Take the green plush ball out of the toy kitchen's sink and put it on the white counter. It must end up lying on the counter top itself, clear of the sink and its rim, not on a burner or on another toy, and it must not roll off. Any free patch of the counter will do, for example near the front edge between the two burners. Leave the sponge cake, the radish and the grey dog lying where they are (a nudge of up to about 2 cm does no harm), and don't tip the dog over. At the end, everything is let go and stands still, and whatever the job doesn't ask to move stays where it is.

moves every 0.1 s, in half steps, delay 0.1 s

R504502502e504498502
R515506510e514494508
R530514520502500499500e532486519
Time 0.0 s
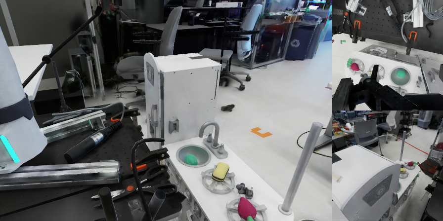C527 R462514424501598479443518580087e376431357

R554524533504502500500e553478532
R578536547506502499500e580472546
R600548558506504499500e604466560
R620560567507506500500e632466572
R634576575507508500500e654472582
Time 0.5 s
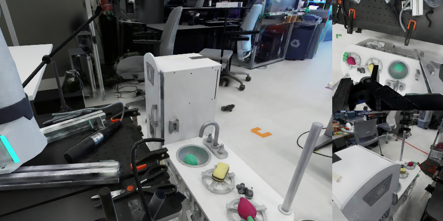C527 R472521431503599484443515581087e386429362

R646596580508508502500e674482589
R653616580508510502500e689496594
R657638580511510503500e700514594
R656658578511512503500e707534595
R653676573513512502500e708556592
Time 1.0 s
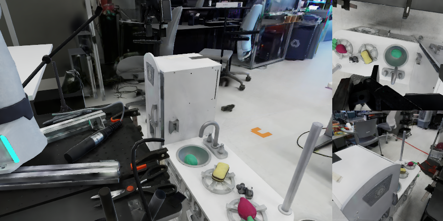C527 R497542443502600492447508585087e413428375

R646692568512512500500e705578587
R635706561514514501500e702598577
R622716552514514501500e692616569
R607724542514514501500e679632558
R592726532514514501500e665646550
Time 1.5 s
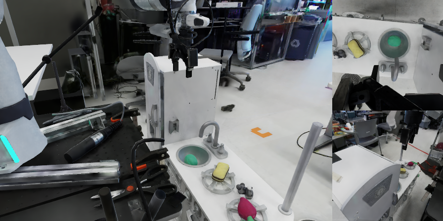C527 R518579450501600501453500588087e446442388

R577724520516516500500e648654539
R563718512515516498500e628656530
R547706505512514497500e608656523
R535690501512514497500e590650515
R523670500512512497500e572640512
